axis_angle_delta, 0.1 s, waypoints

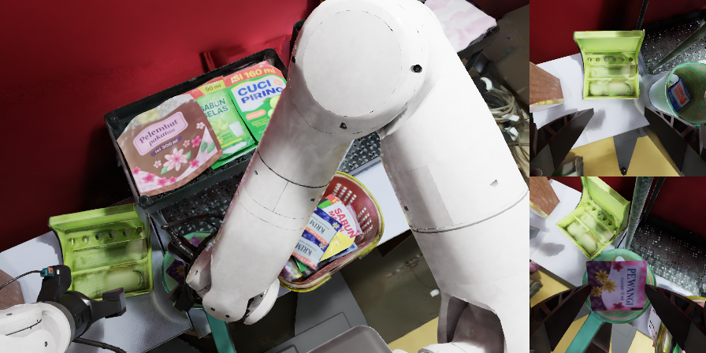R 280 46 162, 36 21 -91, 50 -87 0, 80. L 305 236 180, 33 -9 -94, -26 -96 0, 89. Camera 102 -2 907, 36 -17 -92, -42 -91 0

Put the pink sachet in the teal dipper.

right position: 0.0 0.0 -3.7; rotation: 0.75 -0.56 0.36 0.2; gripper: 6.5
left position: 0.0 0.0 0.0; rotation: 0.54 0.03 0.84 0.1; gripper: 9.0
